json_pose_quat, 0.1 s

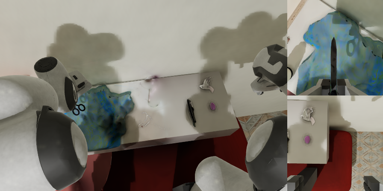R 331 -489 253, -1 0 -100, 1 -100 0, 78. L 439 289 145, 1 1 -100, 56 -83 0, 8. Camera 27 43 947, 45 -6 -89, -14 -99 0
{"right": {"position": [0.331, -0.489, 0.253], "rotation": [0.001, 1.000, 0.004, -0.003], "gripper": 0.078}, "left": {"position": [0.439, 0.289, 0.145], "rotation": [0.003, -0.957, -0.291, -0.006], "gripper": 0.008}}

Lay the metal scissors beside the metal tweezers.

{"right": {"position": [0.332, -0.489, 0.253], "rotation": [0.001, 1.000, 0.004, -0.002]}, "left": {"position": [0.421, 0.327, 0.156], "rotation": [0.002, -0.969, -0.247, 0.002], "gripper": 0.006}}
